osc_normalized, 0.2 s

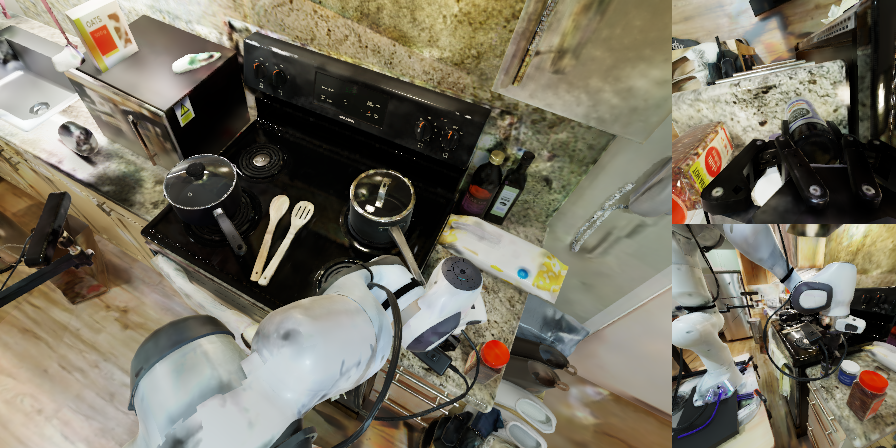R 418 -279 76, 0 0 -100, 39 92 0, 45. Camera 73 -178 990, 53 19 -82, 32 -95 -1

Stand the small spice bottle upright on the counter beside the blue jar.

[0.002, 0.001, -0.009, -0.001, -0.001, 0.001, -0.44]
